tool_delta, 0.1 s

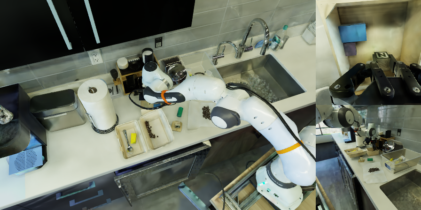R -63 1157 828, -7 99 12, -100 -7 -2, 30. Camera 1188, 0 83 56, 100 0 0

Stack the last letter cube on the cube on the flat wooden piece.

R507496488500501500470
